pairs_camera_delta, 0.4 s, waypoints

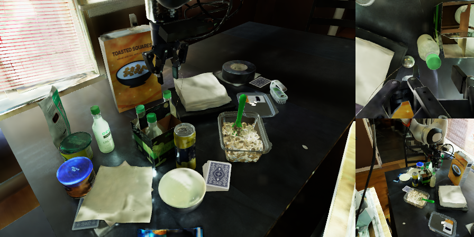R -28 -120 690, 4 79 61, -80 39 -45, 49. Camera 533, -5 -80 -60

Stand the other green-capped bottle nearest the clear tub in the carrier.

position x=-4 y=+44 z=+33 rotation rx=-0.7 ry=+0.6 rz=-0.5 grip=-1
